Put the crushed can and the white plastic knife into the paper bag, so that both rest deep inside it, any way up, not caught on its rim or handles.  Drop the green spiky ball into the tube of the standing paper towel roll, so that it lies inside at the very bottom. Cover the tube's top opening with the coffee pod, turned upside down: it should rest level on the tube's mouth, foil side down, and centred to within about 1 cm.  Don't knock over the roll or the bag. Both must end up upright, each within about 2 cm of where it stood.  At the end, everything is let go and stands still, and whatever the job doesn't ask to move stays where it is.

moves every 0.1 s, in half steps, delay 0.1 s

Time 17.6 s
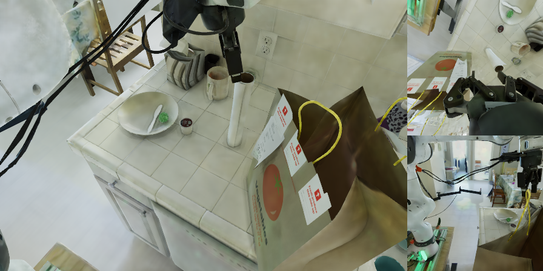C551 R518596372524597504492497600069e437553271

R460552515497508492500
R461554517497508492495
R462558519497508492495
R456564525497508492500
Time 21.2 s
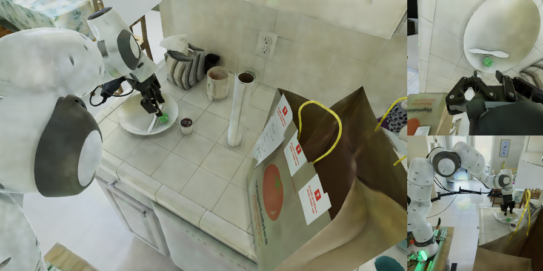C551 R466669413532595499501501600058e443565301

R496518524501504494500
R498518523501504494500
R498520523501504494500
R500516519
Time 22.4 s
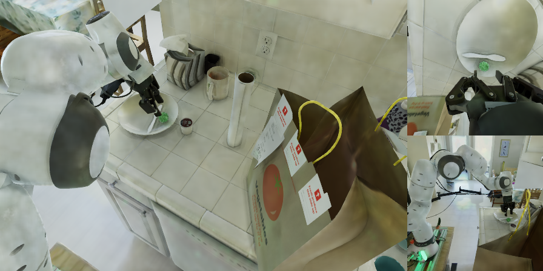C551 R465673417534594499502500600058e443568305

hold
R501498497
R500496496
R500498496
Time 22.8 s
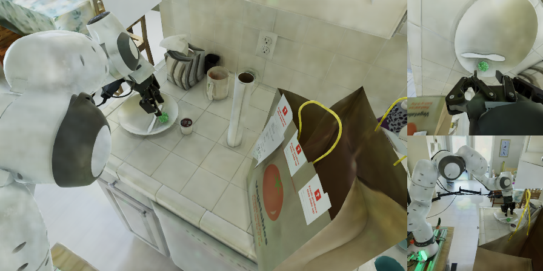C551 R465673418534594499503500600058e444569305

R500498496
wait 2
R501516497
R503530498
R505542497
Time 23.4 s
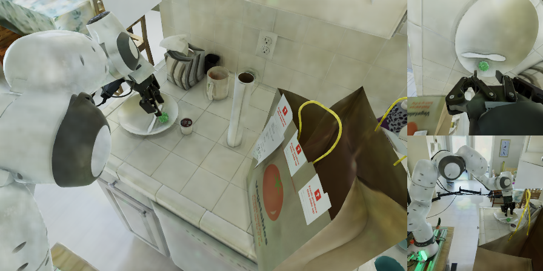C551 R465673417534594499503500600058e444569305

R505546497
R502542499
R501536502
R500530504506498501500
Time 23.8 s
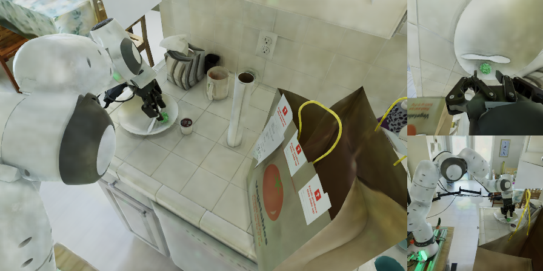C551 R466678416535594497503502600058e444570307

R500528504506498501500
R501528502506498501500
R501528502506498501500
R501524502506498501500
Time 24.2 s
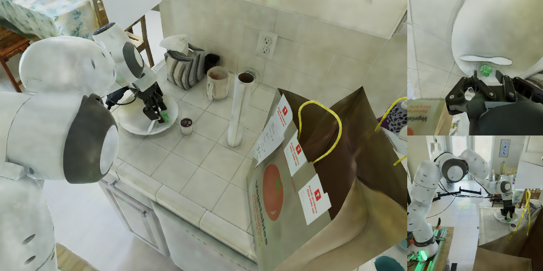C551 R467681417535594497503502600058e445571308

R499518503
R497514502
R497510502
R497508502
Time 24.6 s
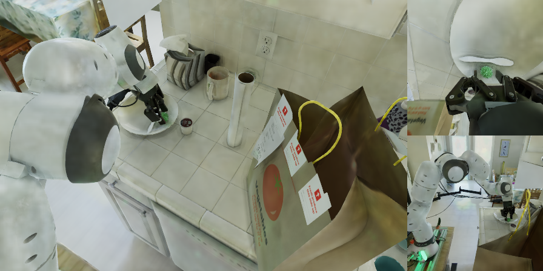C551 R467683417535594497503502600058e445572309

R497508502
R497508499
R498504497503498501460
R498500497501498502460
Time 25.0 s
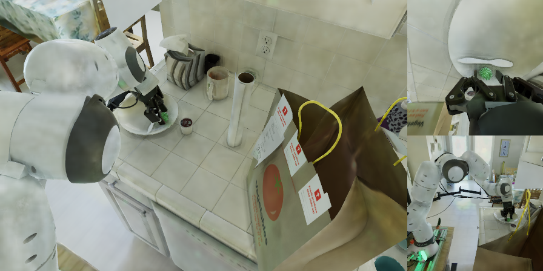C551 R467684417534594499503500600057e445572309

R501496497500500500460
R501494497500500500460
R501494497500500500464
R502494496500500500472
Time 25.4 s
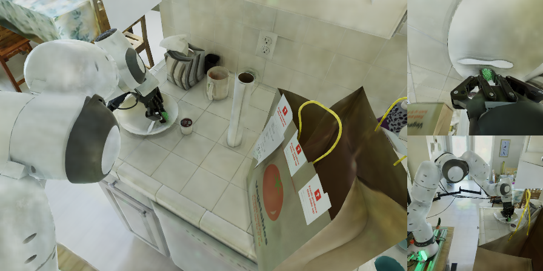C551 R467684417534594499502500600029e445572309

R501496497500500500472
R501498497498500501472
hold
hold
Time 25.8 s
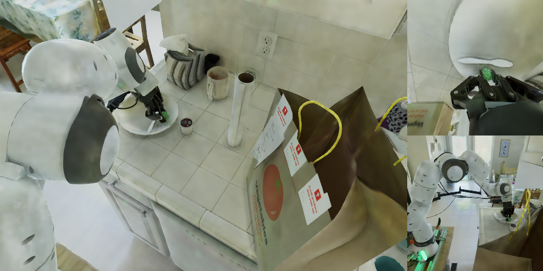C551 R467684417535594500502500600029e445571308

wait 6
R515466491500490500490
R532430483502482496490
R551392473504474495490
R558368464507470493490
R561362458509466492490
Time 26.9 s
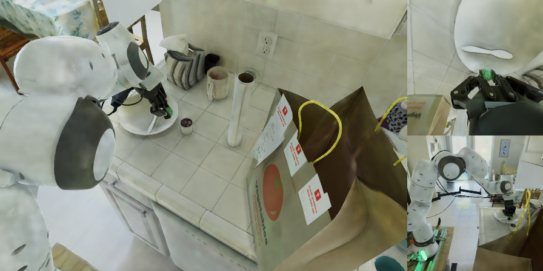C551 R473675416536593502495500600029e445568303

R560364456509464492490
R560370453509464492490
R562374455509464492490
R562374455510464489490
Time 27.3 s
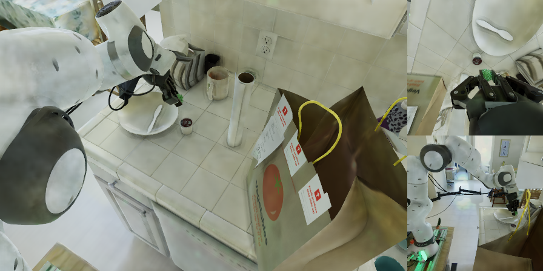C551 R483655410538592511479497598029e441560290

R561374458510464489490
R564374458512464488490
R566374459512464488490
R572376460510464486490
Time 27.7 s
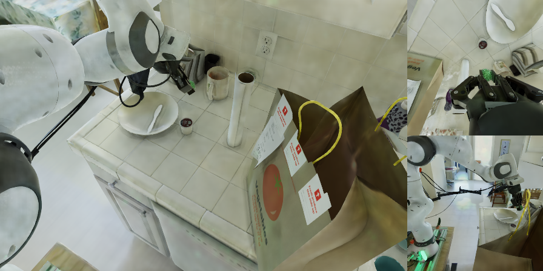C551 R495633404540589522460495592029e436555277

R577378462510464486490
R584384465509464488490
R590388468508462486490
R593414475506464487490
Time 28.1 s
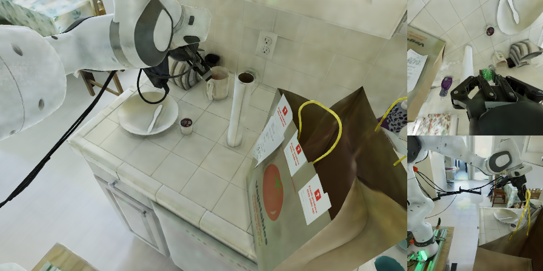C551 R507616397539586532445494583029e432553269

R592434485506466487490
R587452496504468488490
R565468507504476491490
R556488515502480492490
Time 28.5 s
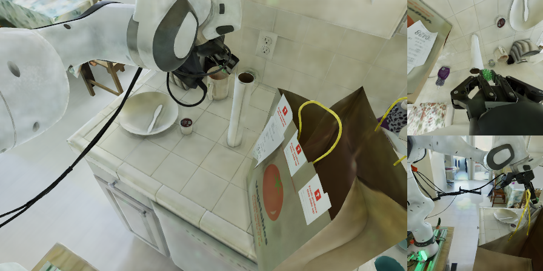C551 R518609392538584538434496575029e432552266

R549502522502482492490
R549510526503484493490
R548512524501486494490
R544510522501488494490
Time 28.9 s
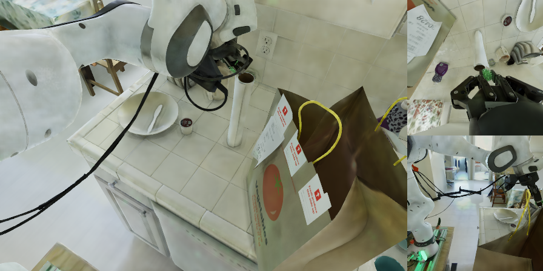C551 R523609392537583541428498569029e434552266

R540506522501490494490
R535502523504490495490
R534500524504492495490
R534500521504492495490
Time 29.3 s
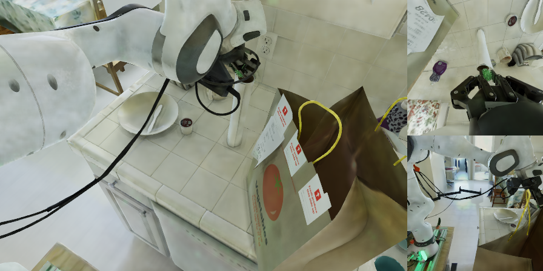C551 R527612392536583542425499566029e436553268

R534500521502492496490
R529498520502494496490
R525494522502496496490
R521492522
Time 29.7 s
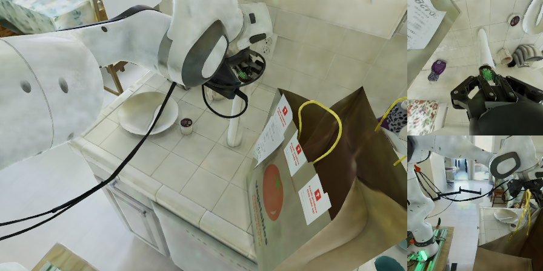C551 R529613392535583543423500564029e437553269

R518490522
R517490520
R517492520
R516494518
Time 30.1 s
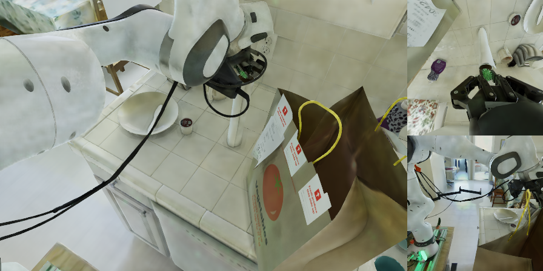C551 R529613393535583543423500564029e437553269

R511498514
R507500507
hold
hold
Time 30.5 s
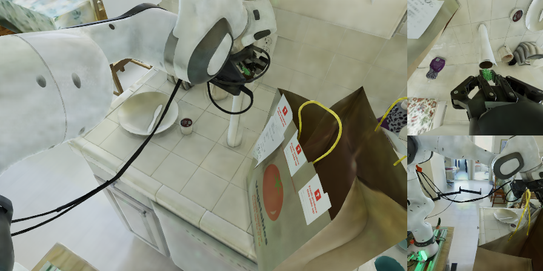C551 R531612395536582544422500563029e438553271

R498498497
R498498497
R498498497
R498498497
R498500497
R498500497
R498500497
R498500497
R498500497
R498500497
R498500497
R496500498
R496500498
R496502498
R496502498
R496502498
R496502498
R495508496
R493514497
R492518498
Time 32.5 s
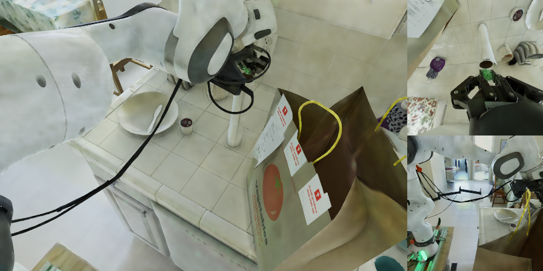C551 R531612395536582544423500563029e438553271

R491518501
R492514503
R493508504
R496502505
